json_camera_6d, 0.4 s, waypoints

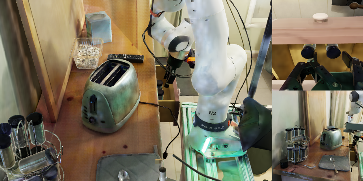R 148 -43 1674, -26 74 62, -2 64 -77, 62. Camera 874, 0 -80 -60
{"arm": {"position": [0.148, -0.043, 1.674], "rotation": [0.965, 0.213, 0.153, -0.018, 0.636, -0.771], "gripper": 0.062}}

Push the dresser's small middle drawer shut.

{"arm": {"position": [0.255, -0.058, 1.677], "rotation": [0.946, 0.289, 0.148, -0.028, 0.526, -0.850], "gripper": 0.025}}
